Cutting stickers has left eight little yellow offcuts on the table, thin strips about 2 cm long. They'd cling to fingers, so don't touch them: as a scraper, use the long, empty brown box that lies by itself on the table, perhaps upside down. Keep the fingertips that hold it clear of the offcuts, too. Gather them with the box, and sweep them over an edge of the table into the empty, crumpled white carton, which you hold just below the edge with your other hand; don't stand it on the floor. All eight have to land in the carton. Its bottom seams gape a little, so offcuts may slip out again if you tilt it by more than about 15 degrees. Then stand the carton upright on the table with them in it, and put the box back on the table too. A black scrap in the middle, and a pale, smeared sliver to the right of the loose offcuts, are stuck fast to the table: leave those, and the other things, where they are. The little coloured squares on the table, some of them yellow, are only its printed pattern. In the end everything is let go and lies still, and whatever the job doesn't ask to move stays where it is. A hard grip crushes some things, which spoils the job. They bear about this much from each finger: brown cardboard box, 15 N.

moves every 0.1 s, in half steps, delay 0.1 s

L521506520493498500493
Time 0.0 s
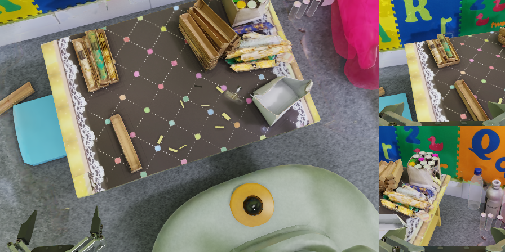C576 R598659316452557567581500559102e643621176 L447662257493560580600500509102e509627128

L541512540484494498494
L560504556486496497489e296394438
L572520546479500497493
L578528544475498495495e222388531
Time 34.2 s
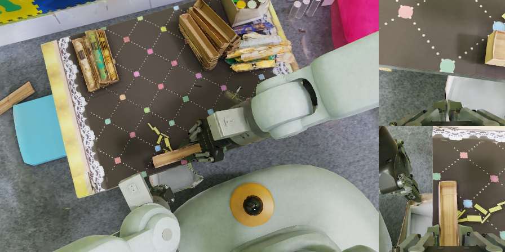C576 R493705288444582488469493595023e610596315 L478729269493594532589492544005e421602210

R475500570
R478500568
R478500568
R478502571
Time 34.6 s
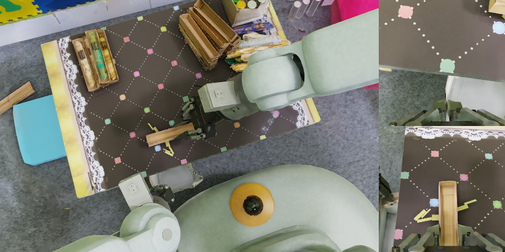C576 R489705298444582488469493595023e607594316 L478729269493594532589492544005e421602210

R478500568
R481502561e487508499
R484504547e489512498
R486506541498502501500
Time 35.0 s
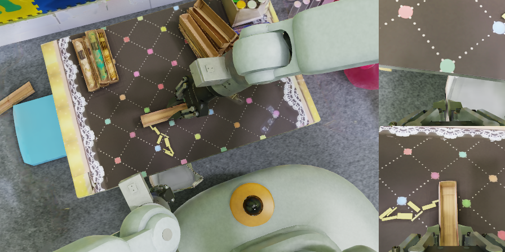C576 R485705311444582488469492595023e603594317 L478729269493594532589492544005e421602210

R489506529
R492504527
R493502514
R497508507494500499500
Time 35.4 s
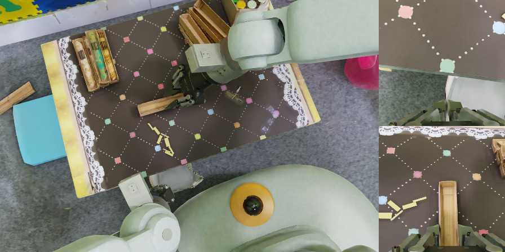C576 R484706317444582488470493595023e601595316 L478729269493594532589492544005e421602210

R498512501492500498500
R499516503493502497500
R499514498493500497500
R499508498494500499514
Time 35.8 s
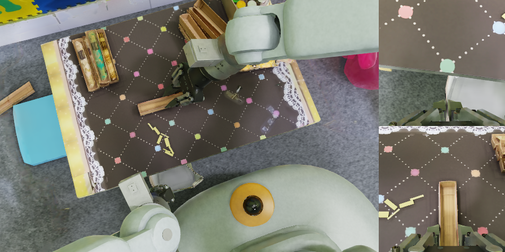C576 R483708317445582484469498595023e599596316 L478729269493594532589492544005e421602210

R499502503498500501511
R500502500500500500507
hold
hold
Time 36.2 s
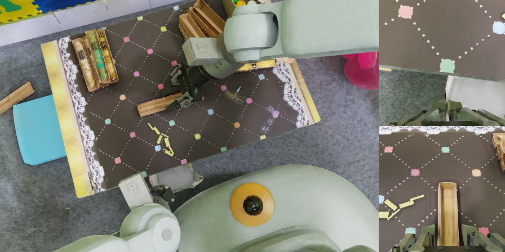C576 R483708317445582483469499595033e598596316 L478729269493594532589492544005e421602210

hold
R500496500
R500488500
R500490500500500500495
R498492504500500500495e506504498
R499496503500500500494e506506498
R500498500500502500494
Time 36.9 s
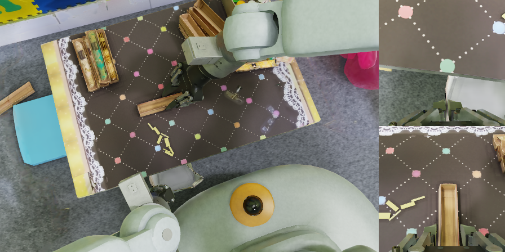C576 R483707317445582483469499595029e599596316 L478729269493594532589492544005e421602210

R502502499500500500494
R499500498500500500494
R500500500500500500494
R500502500500500500494
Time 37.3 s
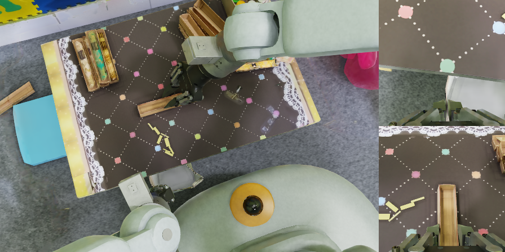C576 R483707317445582483469499595023e599596316 L478729269493594532589492544005e421602210

R500502500500500500495
R500500500500500500507
hold
hold
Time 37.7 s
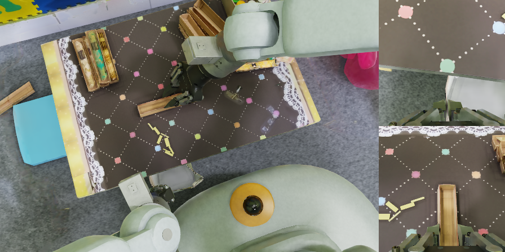C576 R483707317445582483469499595023e599597316 L478729269493594532589492544005e421602210

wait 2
R502504496507500503500
R503506493515500504500
R511506471509500503500
R518506452
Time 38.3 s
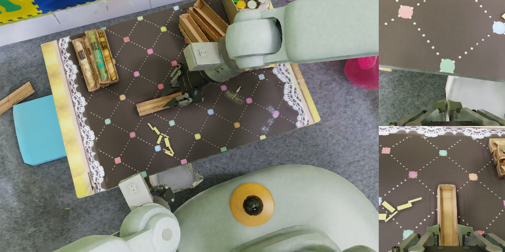C576 R483707317443581489470492595023e601597316 L478729269493594532589492544005e421602210

R523506438
R524508433
R525506430
R525506430e528520491
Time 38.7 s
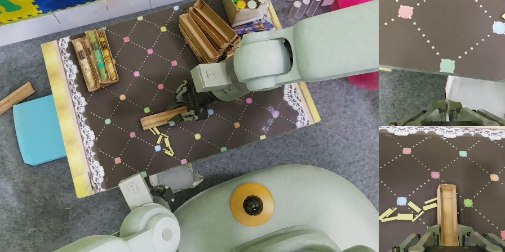C576 R486707308443581490471491595023e606598315 L478729269493594532589492544005e421602210

R525506430e527520489
R522506429
R522506432
R522506439
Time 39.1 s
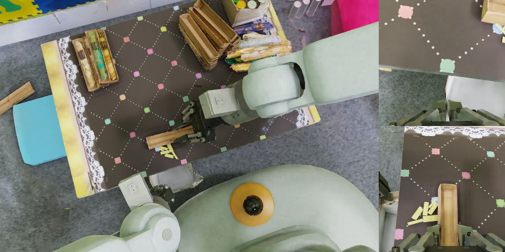C576 R490707296443581490470491595023e610601314 L478729269493594532589492544005e421602210

R516504460
R515504465
R514504471
R515504468
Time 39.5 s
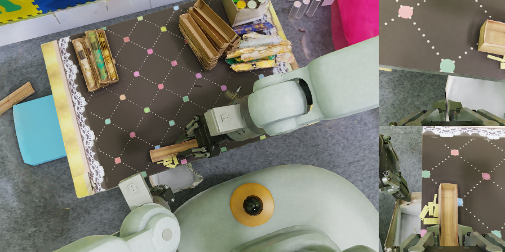C576 R492707289443581489470492595023e612602313 L478729269493594532589492544005e421602210

R510504479e495490503
R509504482e492488506
R511504481
R511504478
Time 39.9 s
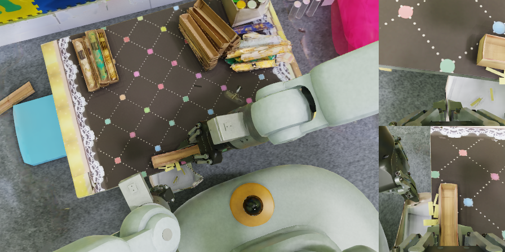C576 R493708286443581489470491595023e612601313 L478729269493594532589492544005e421602210

R511504481
R510504483
R510504483e493490504
R509504484e490488507
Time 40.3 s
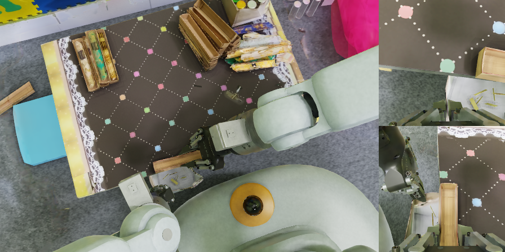C576 R494708283443581489470492595023e612602313 L478729269493594532589492544005e421602210

R508504490
R505502497
hold
hold
